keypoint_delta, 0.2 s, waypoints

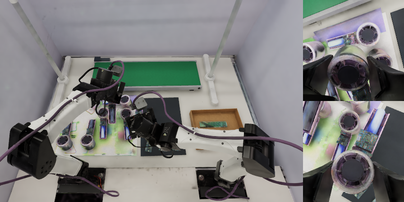R -46 715 314, -41 58 71, 88 5 47, 59. L -175 712 461, 13 77 63, 95 8 -30, 59. Camera 851, 1 86 52, 100 -2 0

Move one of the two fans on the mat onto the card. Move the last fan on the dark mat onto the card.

R444493475546496532478492488 L435491490471495510549501490
